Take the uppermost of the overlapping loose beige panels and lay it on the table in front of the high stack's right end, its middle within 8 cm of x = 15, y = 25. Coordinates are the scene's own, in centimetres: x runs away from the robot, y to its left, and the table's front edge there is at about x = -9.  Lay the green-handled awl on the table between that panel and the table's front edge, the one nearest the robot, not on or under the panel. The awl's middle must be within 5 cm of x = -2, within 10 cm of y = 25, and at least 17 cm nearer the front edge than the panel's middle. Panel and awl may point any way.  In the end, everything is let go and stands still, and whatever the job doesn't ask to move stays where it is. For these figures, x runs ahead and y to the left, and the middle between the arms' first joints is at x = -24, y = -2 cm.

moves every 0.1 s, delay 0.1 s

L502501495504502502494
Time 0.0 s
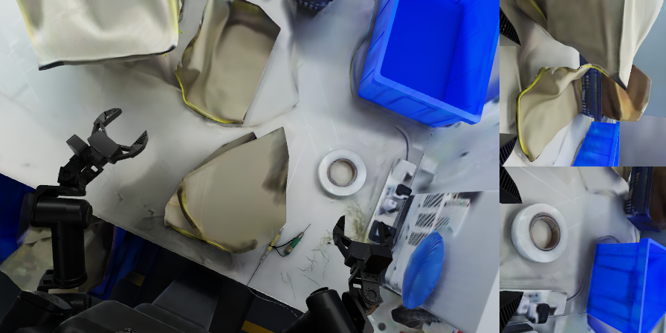C584 R572739243516557581598497482094e511738144 L420741312562524574577498436095e376738182

L503503490507504504495
L506510478512508507485e470489481
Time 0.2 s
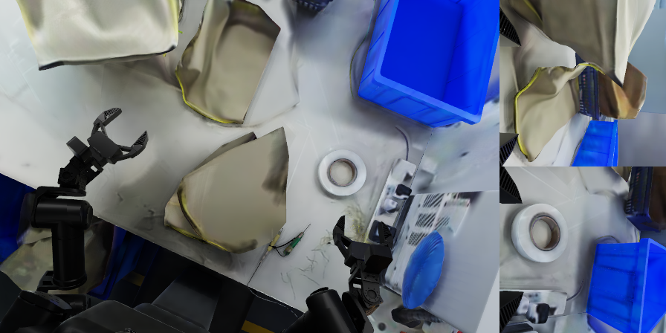C584 R572739243516557581598497482094e511738144 L420740311563522574576502435093e374737180

L508511471517510509487e462484479
L510519464518512511480
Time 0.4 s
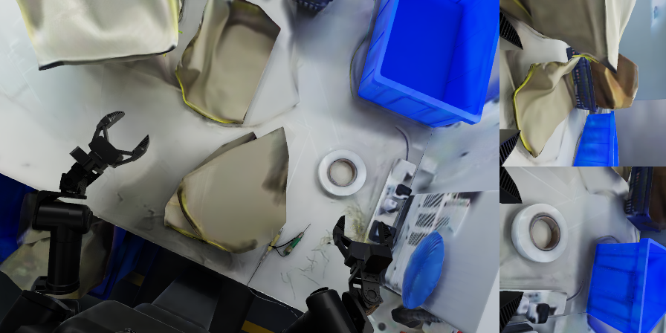C584 R572739243516557581598497482094e511738144 L422740307567516573571514431086e369735177

L511519462520513512485
L510518463521513512482e471486498
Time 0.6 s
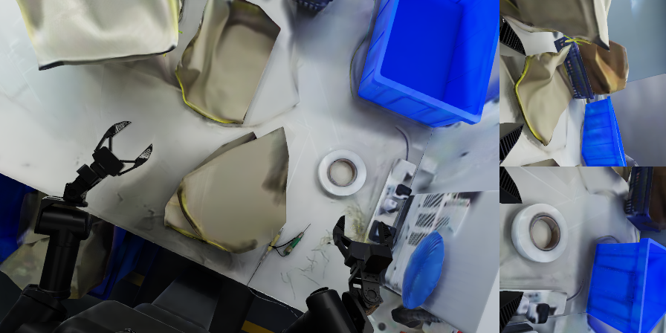C584 R572739243516557581598497482094e511738144 L424742300572511569563531429075e363733174

L510517464521513512487e470486505
L511517462521514513485
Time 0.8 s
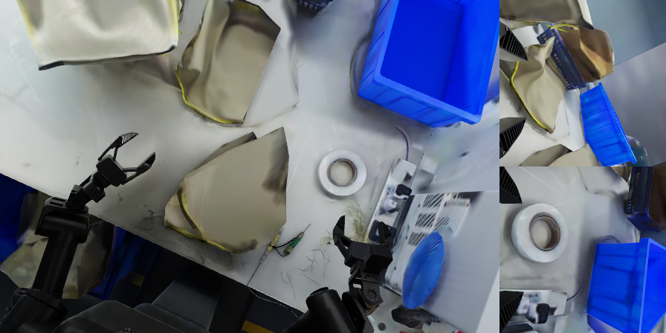C584 R572739243516557581598497482094e511738144 L426745292577506563553548430065e358730174

L510516463521514512489
L509514465521513511487
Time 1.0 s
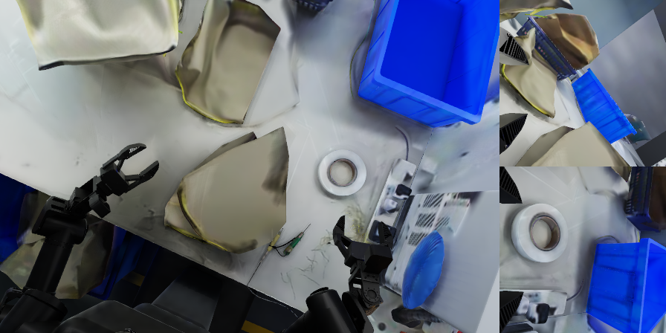C584 R572739243516557581598497482094e511738144 L429748282585503553537568436055e355729176

L509512466522513511491
L509510467522512511490
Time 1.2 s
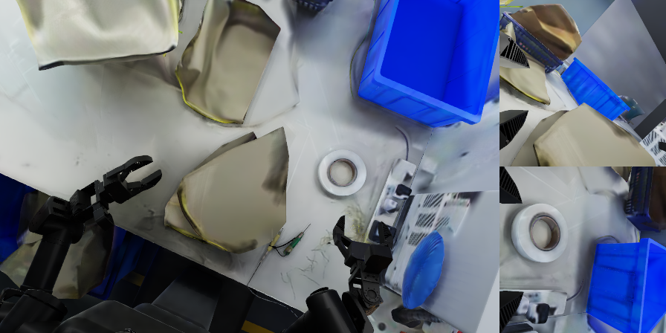C584 R572739243516557581598497482094e511738144 L431750276588502547528577443050e354728177

L508509469522512511494
L508508468523513511493e500501504
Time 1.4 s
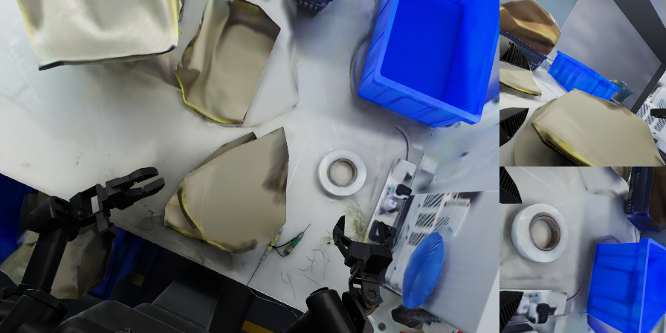C584 R572739243516557581598497482094e511738144 L433753268592503539516588455044e354729178

L508507469523512511500
L509506470522512510500
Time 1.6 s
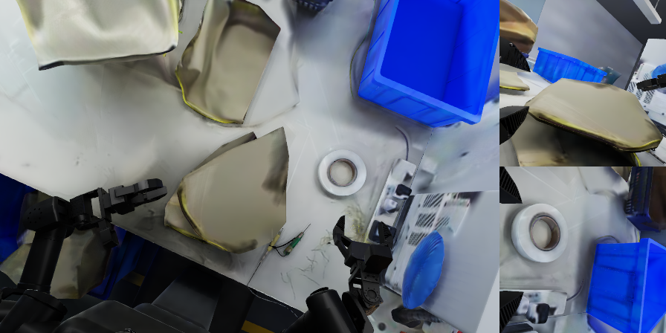C584 R572739243516557581598497482094e511738144 L435756259596506528501596473040e355729178

L509505472521511509500
L506502481515508506500e488492496
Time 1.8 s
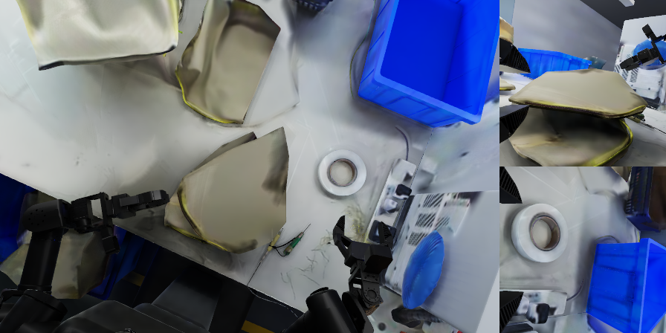C584 R572739243516557581598497482094e511738144 L437758254597509523495599485039e355729177

L504499486510505504500e481488498
L503503489504504504500
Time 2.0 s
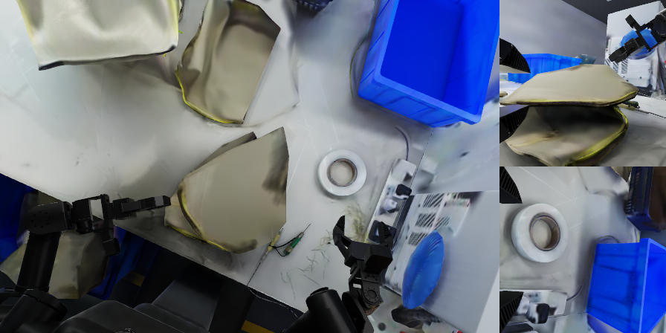C584 R572739243516557581598497482094e511738144 L438758252598510519491599496039e353728177

L502501494
hold
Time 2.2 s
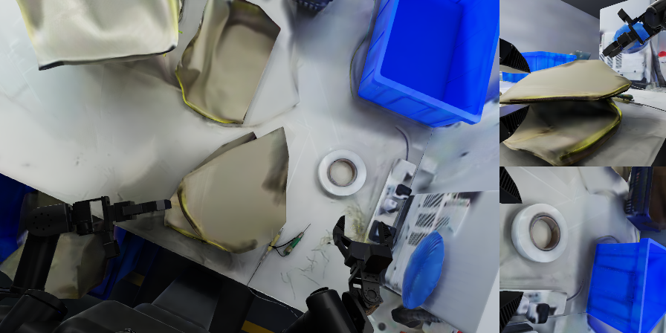C584 R572739243516557581598497482094e511738144 L438758250598512517489599498039e351727176

hold
hold
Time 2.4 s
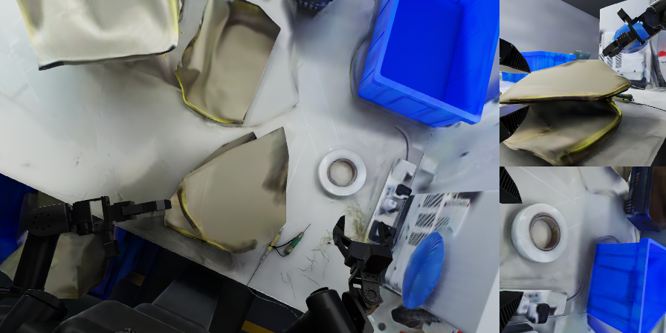C584 R572739243516557581598497482094e511738144 L438758250598512517488599498039e351727176

L504503500
L508506501499500499500
L518506505
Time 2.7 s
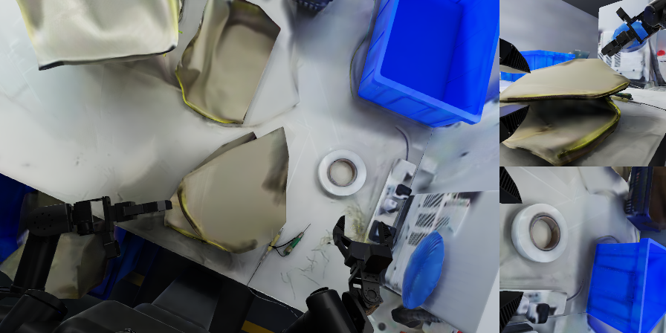C584 R572739243516557581598497482094e511738144 L439759250598512517488599497039e352727177

L526506506
L527503506
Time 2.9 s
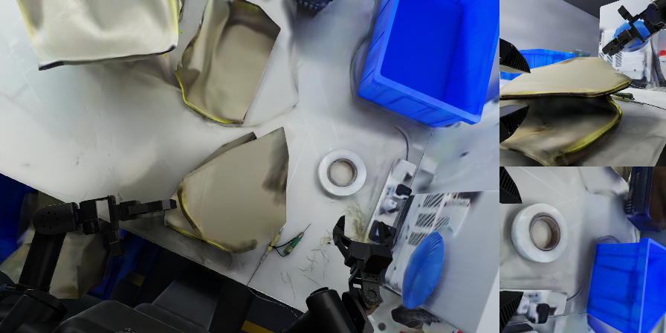C584 R572739243516557581598497482094e511738144 L443761250598512517489599497039e354729178

L525500506499500499500e506505509
L519499505e501502508
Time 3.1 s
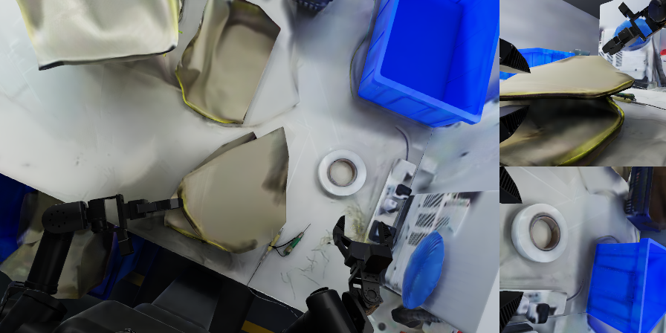C584 R572739243516557581598497482094e511738144 L449761251598511517489599496039e357730179

L513500502
L506500501500500500461
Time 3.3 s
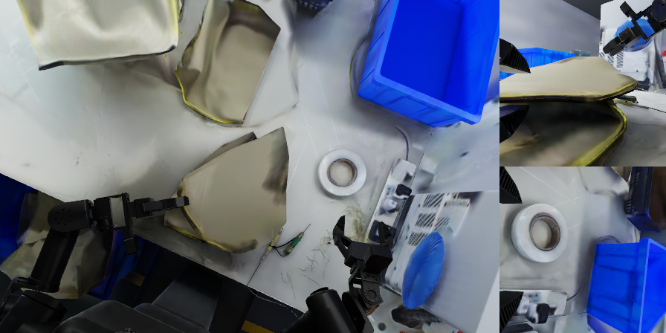C584 R572739243516557581598497482094e511738144 L452761252598511517489599496039e357731180

L503499502500500499461
L501500501500500499471
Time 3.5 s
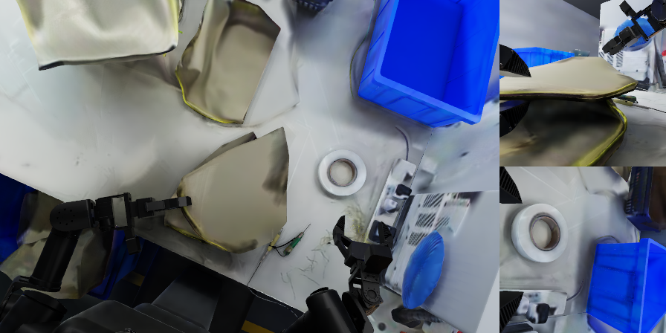C584 R572739243516557581598497482094e511738144 L453761252598511517490599496024e357731181

L500500501500499500482
L500500501500499500482
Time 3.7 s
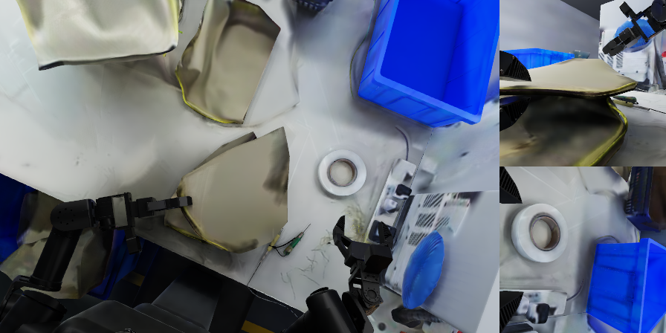C584 R572739243516557581598497482094e511738144 L453761252598510517490599496019e357731181

L500500501500500500482
Le496498502
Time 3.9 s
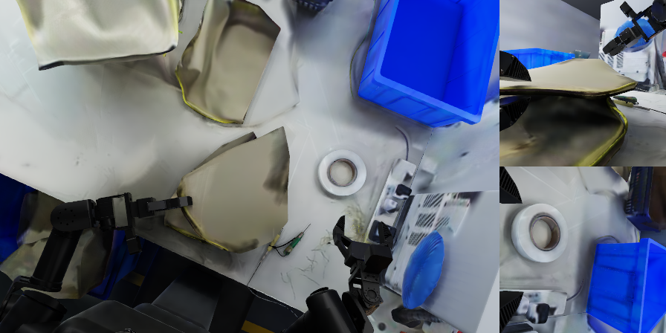C584 R572739243516557581598497482094e511738144 L453761252598510517490599496019e357731181

hold
hold
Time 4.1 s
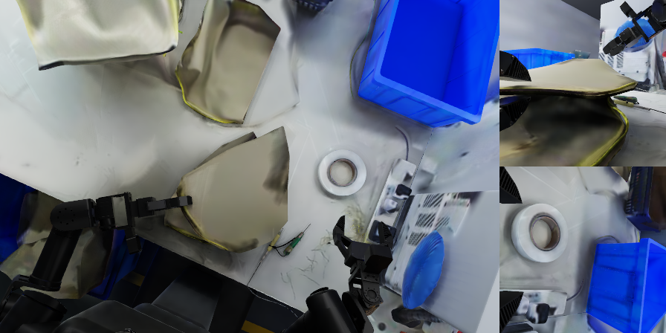C584 R572739243516557581598497482094e511738144 L453761253598510517490599496019e357731181

hold
hold
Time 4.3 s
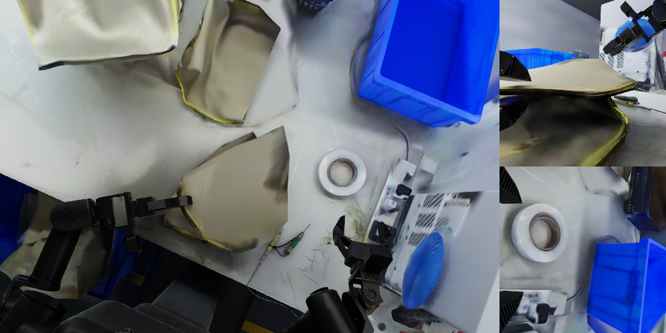C584 R572739243516557581598497482094e511738144 L453761253598510517490599496019e357731181

L500496499501500497490
L500492499501500494490
L494484502502499489490
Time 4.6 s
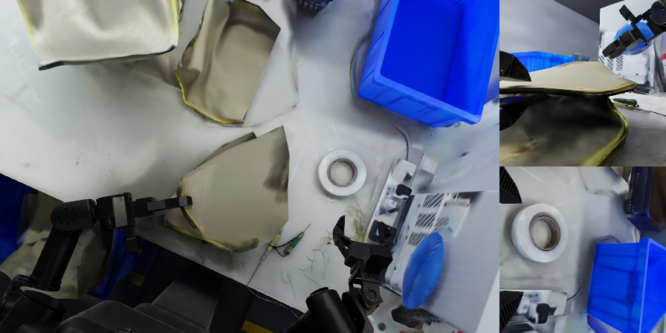C584 R572739243516557581598497482094e511738144 L453760252598507517493600497018e357731181

L489477504503499485490
L469482512502499489490
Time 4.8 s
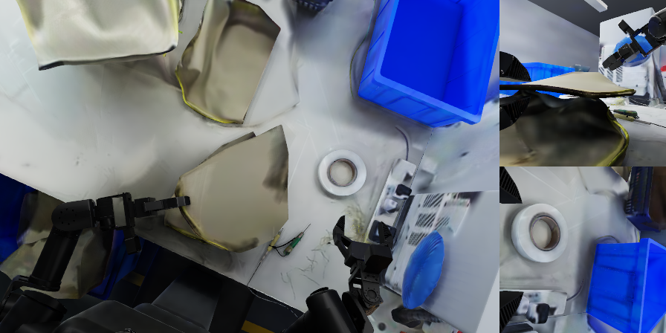C584 R572739243516557581598497482094e511738144 L451754253598494518506600499017e356730182

L453488518501499495490
L445493523e468481517
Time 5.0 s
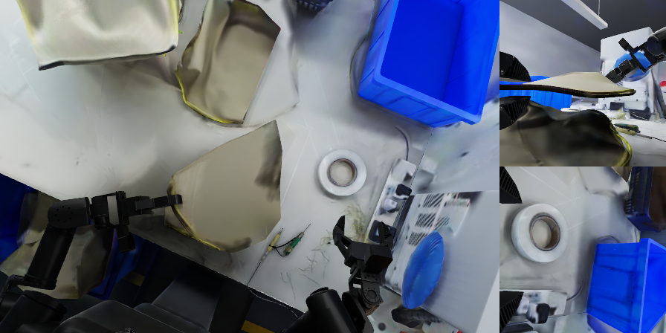C584 R572739243516557581598497482094e511738144 L445752255598490517510600500017e354729183

L444497521500498500490e469479517
L444500521500498502490
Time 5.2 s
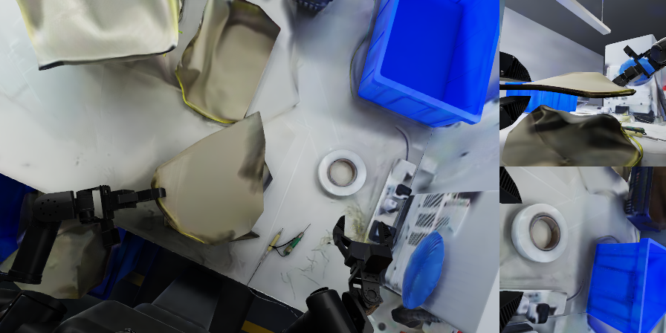C584 R572739243516557581598497482094e511738144 L434751259598489518511599500017e348725187

L444500520500498502490
L444500521501498503490
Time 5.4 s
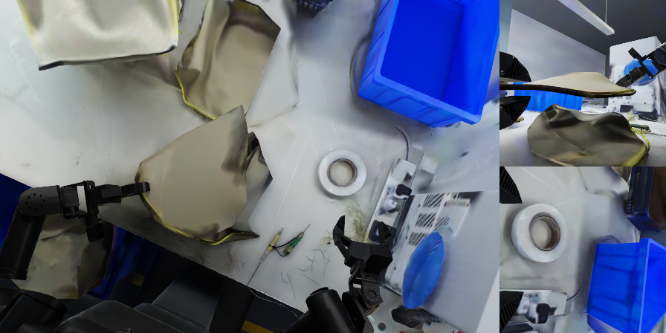C584 R572739243516557581598497482094e511738144 L422751263598490519510599500017e342721190

L444501521501498505490
L444501521501498506490
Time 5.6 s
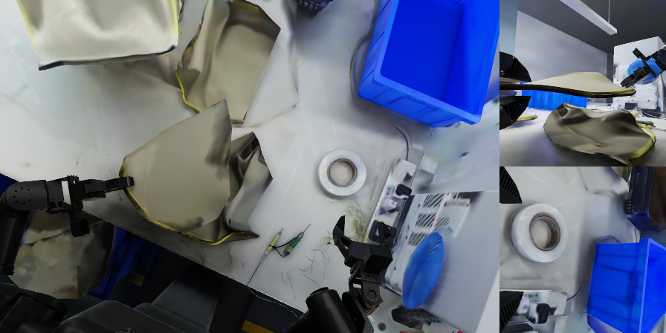C584 R572739243516557581598497482094e511738144 L408751268598493521507600501017e337716195

L444501521501498507490
L445503521501498508490e480469523
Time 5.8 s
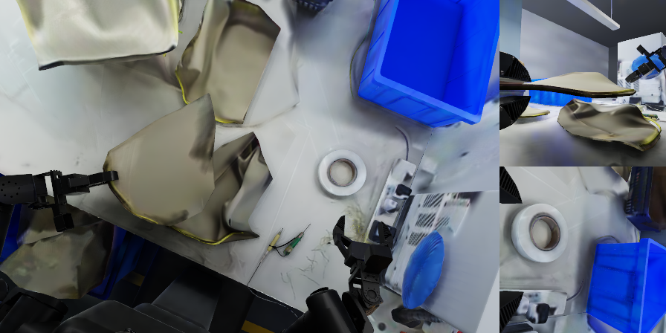C584 R572739243516557581598497482094e511738144 L399751271598496521503600502017e334712199

L446504521501498509490e483468525
L450516517501499511490
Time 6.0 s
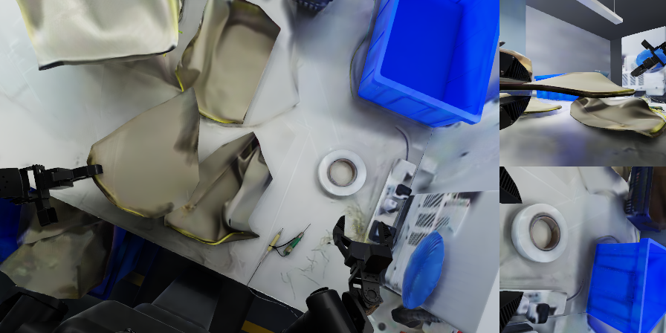C584 R572739243516557581598497482094e511738144 L385752277597503523496600503017e330705205

L454524516502499511490
L472526511502499509490
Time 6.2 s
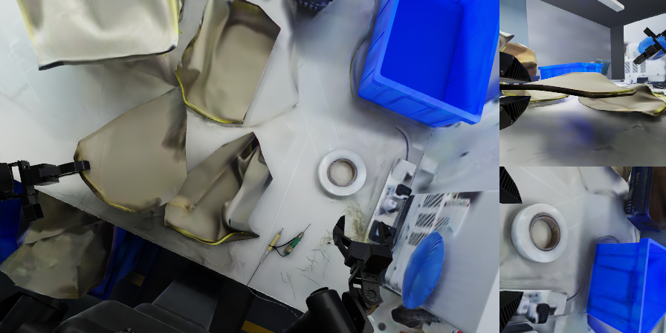C584 R572739243516557581598497482094e511738144 L378756279597509523490599504017e329702208

L488526507501499506490
L497519503
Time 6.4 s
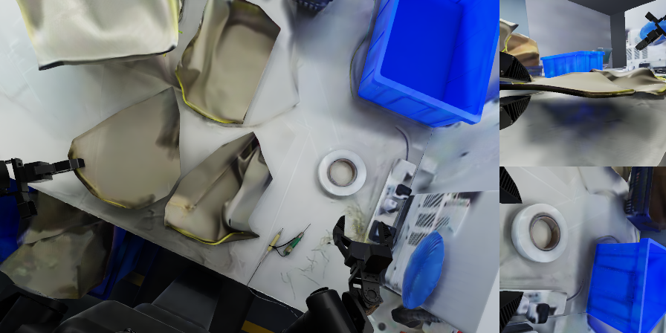C584 R572739243516557581598497482094e511738144 L372763281596516524482598505017e330702212

L500511503501500501490
L501503503
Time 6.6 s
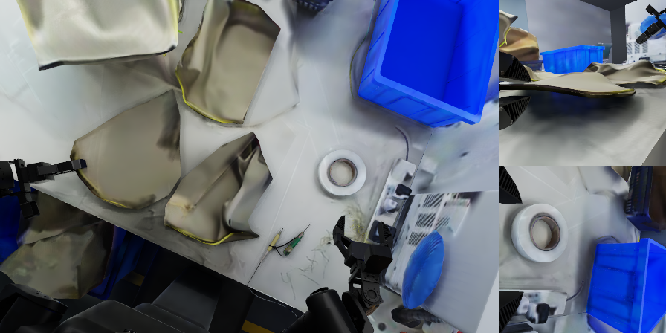C584 R572739243516557581598497482094e511738144 L372765281596516524482598505017e331703213

L500501502
hold
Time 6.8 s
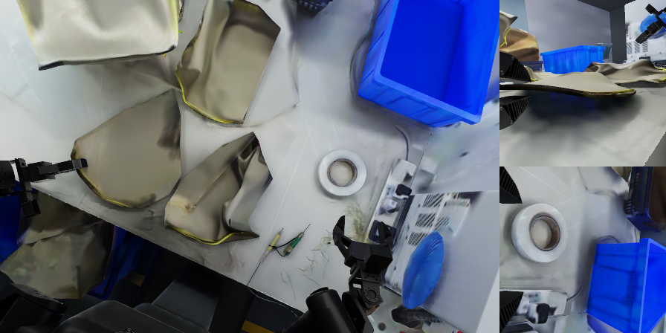C584 R572739243516557581598497482094e511738144 L372766281596516524482598506017e331703213

hold
R495503497501503501494 L500500501500500501518
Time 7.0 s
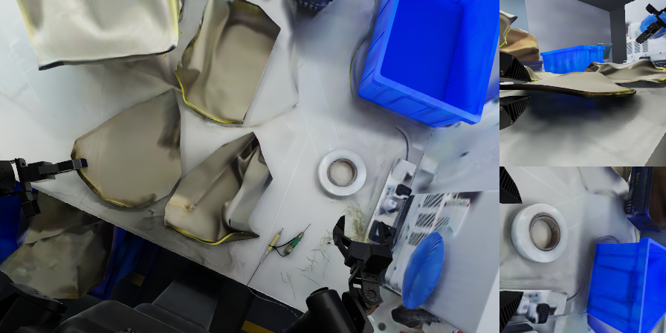C584 R572739243516557581598497482094e511738144 L372766281596516524482598506017e332703213

R490506493501506501494 L499500501500500501518
R478512486501511503480 L499499500500500500515
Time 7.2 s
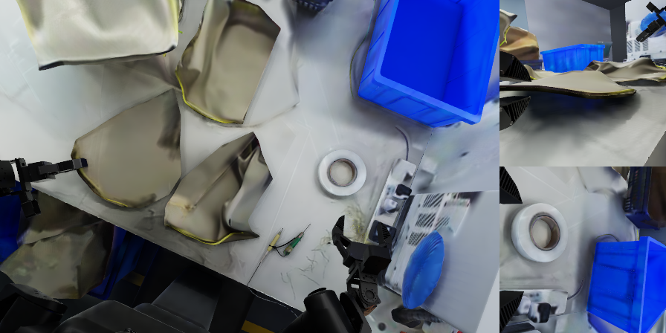C584 R571740243519556581598498479092e508738144 L372766281595517524481598505023e332703213

R469516482502515504483e465502471 L498499499500500500506
R461520479501516506473 L492500496
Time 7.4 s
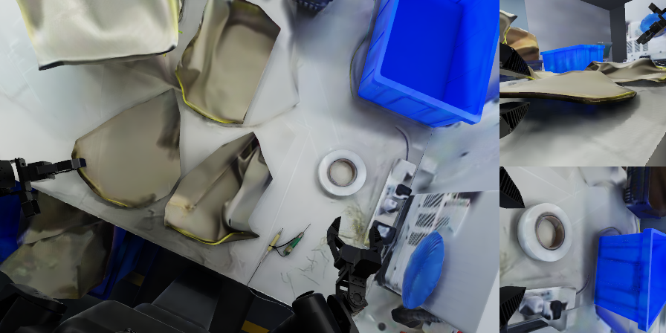C584 R567742240526555579595500469083e501739141 L372766281596517524481598506032e331703213

R460522472498517507480 L486500494500499502500
R456524470496516508477e480491454 L472498489499497504500
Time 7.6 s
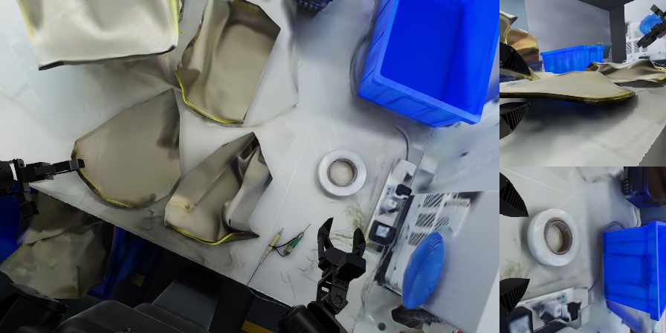C584 R560746237532556577591504460068e496739134 L370766281595517524481598506033e331702213

R454526466494517509484e484488454 L463494484499496504500
R451529463491516512483e489488459 L464485483498497504518
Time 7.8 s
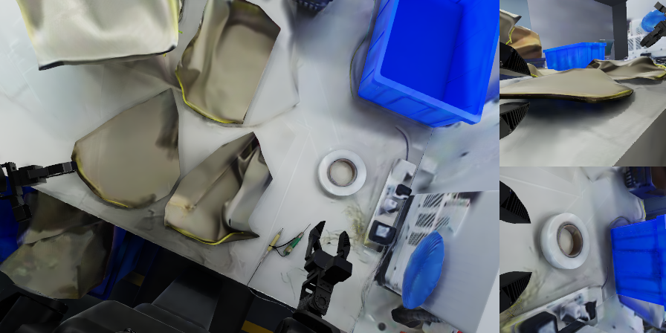C584 R553750233536558573587507452055e494737127 L364765278594520527478598505033e328700211

R450530461488514514489e491489466 L469476485498498504518e482467487
R452530461486511515491e494492478 L481475491500499502522e486472491
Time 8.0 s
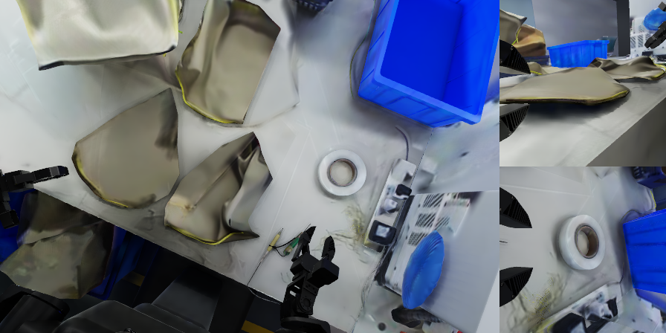C584 R545754228538564567582511444045e492736121 L357761275593522529476597503041e325695208

R456529465485508515495e496495487 L491483493499500502514
R471521476489504511500 L498492497499500501508
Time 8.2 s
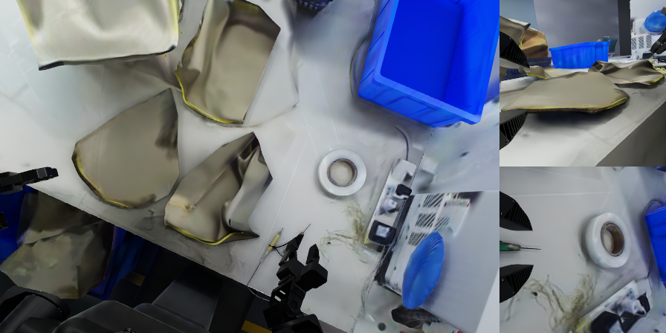C584 R535759221535574558577513437040e490734117 L354756274593523529475597503054e323690206

R484512488493501506500 L500496500
R493505495497500503500
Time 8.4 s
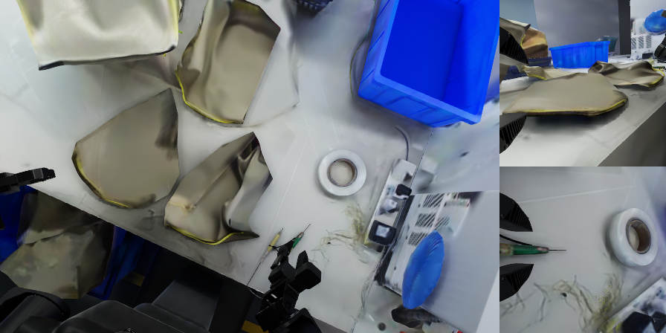C584 R530763217531580552574514435039e490734117 L353755273593524529474597502058e322688205

R498502500e505499498
hold
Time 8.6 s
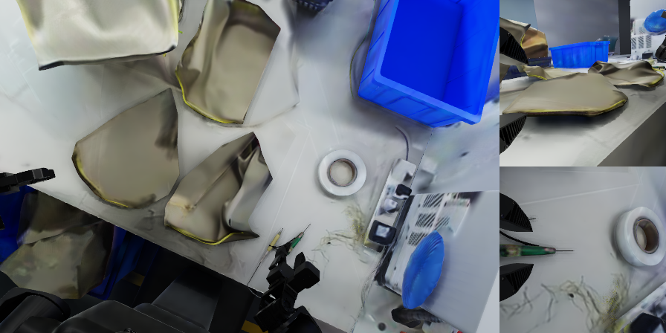C584 R529763216530581551574514434039e490734117 L353755273593524529474597502059e322688205

hold
hold
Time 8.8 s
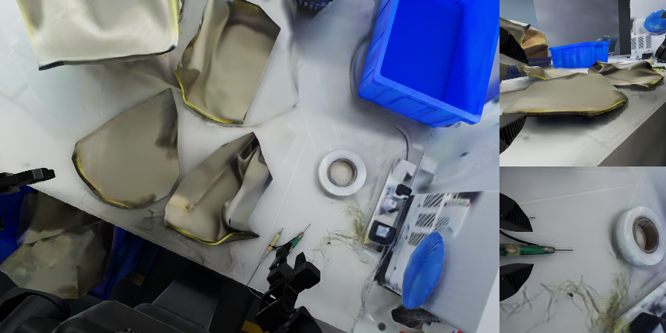C584 R529764216530581551574514434039e490734117 L353755273593524529474597502059e322688205

hold
R501509501
R502518503
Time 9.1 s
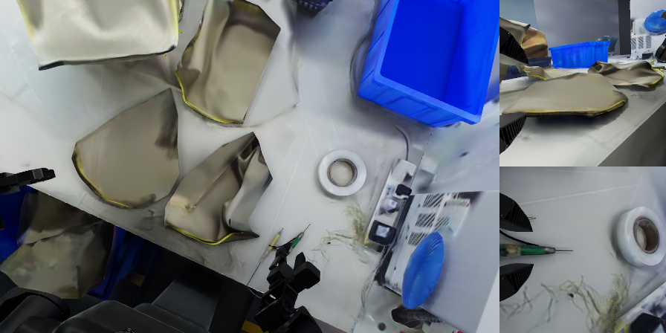C584 R529764216529581551574514435039e490734116 L353755273593524529474597502059e322688205

R501524503
R500525503e522493483
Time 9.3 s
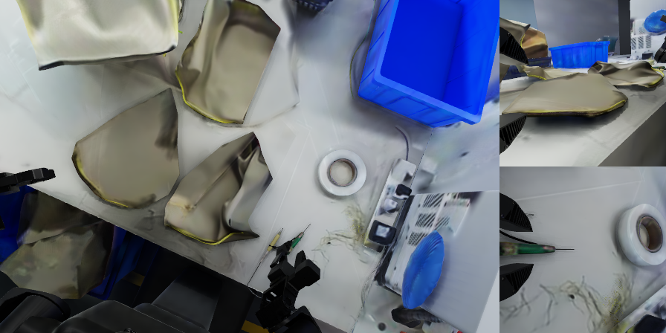C584 R530768217530581551574514434039e492733114 L353755273593524529474597502059e322688205

R500519502e526493484
R499514500499500500500
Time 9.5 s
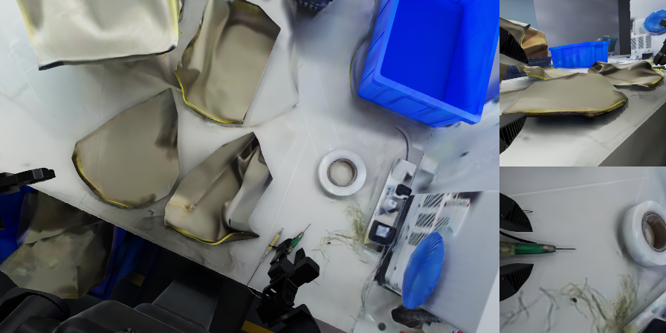C584 R530773218529581551574515434039e496732111 L353755273593524529474597502059e322688205

R499506500499500500461
R500503500499500500461e518496494
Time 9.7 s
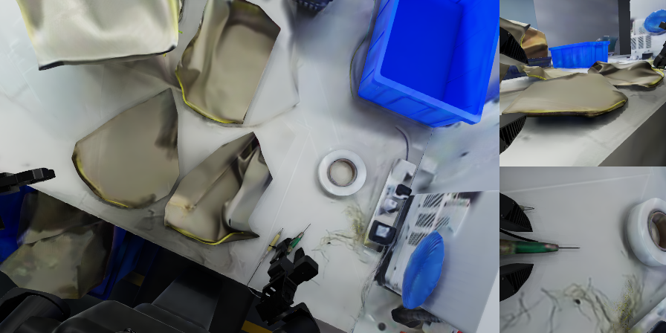C584 R530775218529581551574514434034e499731110 L353755273593524529474597502059e322688205

R501500501500500500472e518495493
R500501500500500499483
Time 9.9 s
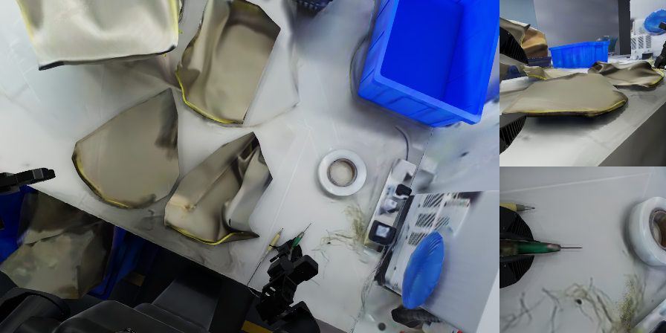C584 R530775218529581550574514434018e502731109 L353755273593524529474597502059e322688205

R499500500500500500483
R499500500500500500483
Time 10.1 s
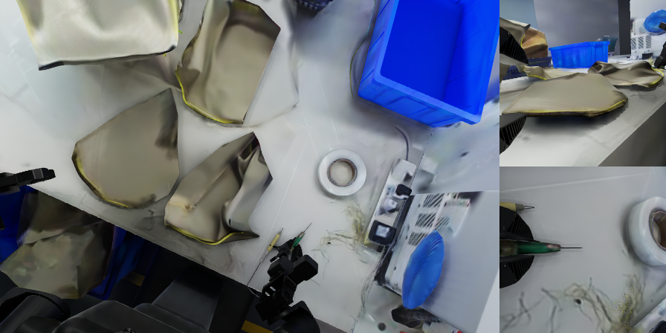C584 R530775218530581550574514434018e502730108 L353755273593524529474597502059e322688205

hold
hold
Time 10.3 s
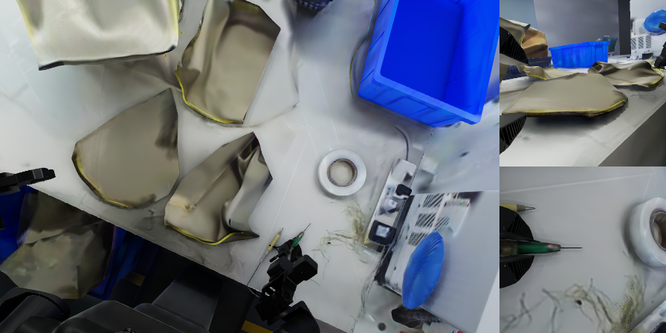C584 R530775218529581550574514434018e502730108 L353755273593524529474597502059e322688205

hold
hold
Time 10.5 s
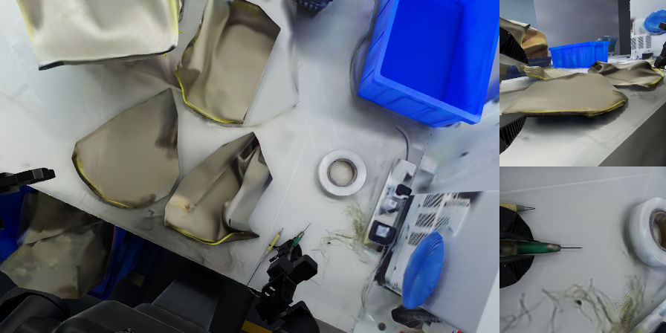C584 R530775218530581550574514434018e502730108 L353755273593524529474597502059e322688205

hold
R500491499
R499482499500499500490
